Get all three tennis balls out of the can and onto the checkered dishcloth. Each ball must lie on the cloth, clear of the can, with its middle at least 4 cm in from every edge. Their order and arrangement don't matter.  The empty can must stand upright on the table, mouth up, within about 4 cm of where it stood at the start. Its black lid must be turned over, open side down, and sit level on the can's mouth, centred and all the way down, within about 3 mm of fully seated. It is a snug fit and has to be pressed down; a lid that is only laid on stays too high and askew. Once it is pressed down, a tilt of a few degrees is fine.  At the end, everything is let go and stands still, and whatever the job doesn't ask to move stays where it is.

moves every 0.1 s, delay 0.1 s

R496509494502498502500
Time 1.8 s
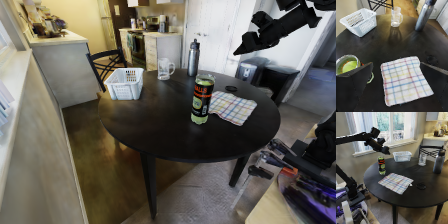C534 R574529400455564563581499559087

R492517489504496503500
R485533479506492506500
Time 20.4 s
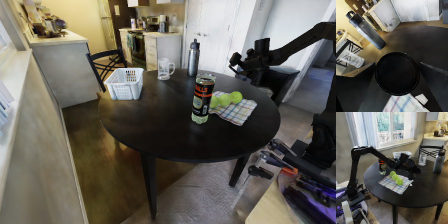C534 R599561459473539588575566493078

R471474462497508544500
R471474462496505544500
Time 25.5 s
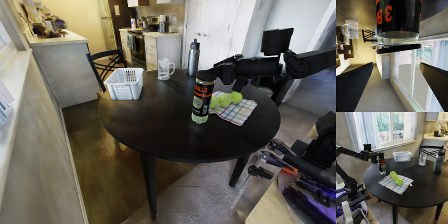C534 R541539382419524553446501416084

R498499502491500487481
R498501501494500491485
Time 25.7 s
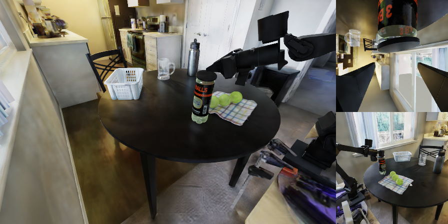C534 R540538383422537551446501416075

R498503501495500492475
R498502501495500492491
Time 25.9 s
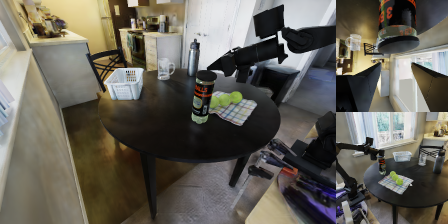C534 R540538383424543549446501416055

R498503501495500492473
R498502502495500492491
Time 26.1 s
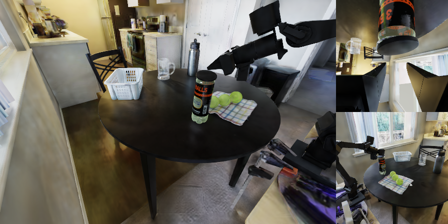C534 R540538383427549547446501416037

R498502501495500492473
R498503501495500493492
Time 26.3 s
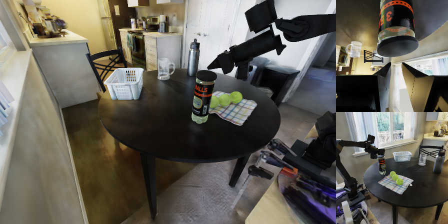C534 R539539383430555545446501416019

R498502501496500494481
R499502501496500495500
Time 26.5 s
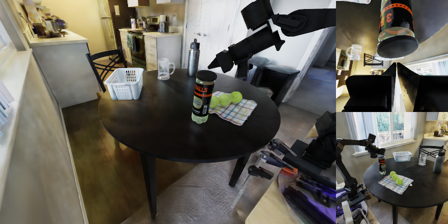C534 R539539383433560544446501416002

R500501500498500497500
hold
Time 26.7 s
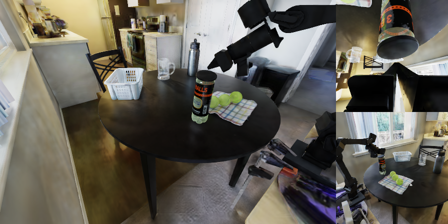C534 R539539384435563542446501416000

hold
hold
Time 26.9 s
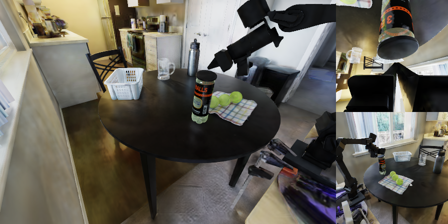C534 R539539384435563542446501416000

hold
R497506505
R494511509500501500500
R494516508
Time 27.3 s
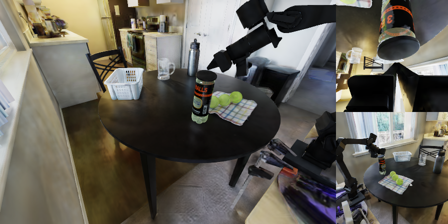C534 R538541385435563542446501416000

R496516505500501499500
R498517502499500498500
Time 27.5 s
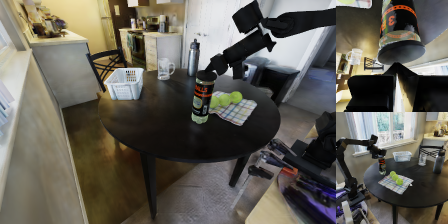C534 R537544386435563543445500416000

R500516501
R501517500498500498500
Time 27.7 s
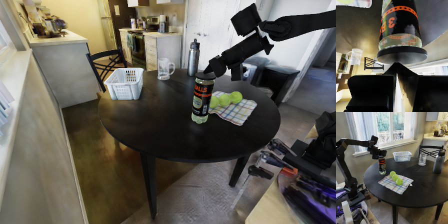C534 R537545387435562544445501416000

R501520499498500497500
R502518498498500496500
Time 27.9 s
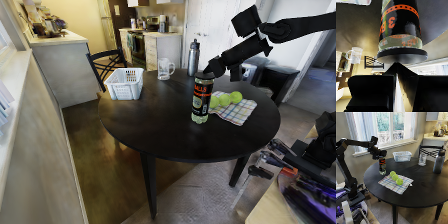C534 R536545387434560544445501417000

R502514499498500497500
R502512498498500497500
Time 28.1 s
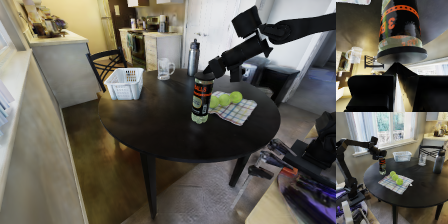C534 R536545387433560544445501416000

R502512498498500497500
R502511498498500497500
